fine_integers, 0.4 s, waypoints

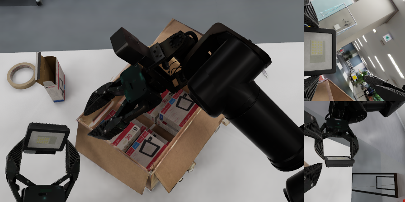R 423 84 278, -20 83 -52, 98 14 -15, 50. L 441 190 220, 98 -8 17, 1 -87 -50, 90. Camera 156 -13 838, 48 -7 -88, -14 -99 0
42314,8352,27752,-15066,-16025,-6725,4978,44059,19012,22022,-17470,5562,-21178,8986

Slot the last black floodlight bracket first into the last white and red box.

42031,9761,26965,-15056,-16031,-6713,4959,41507,16876,23860,-15855,6241,-22001,7240
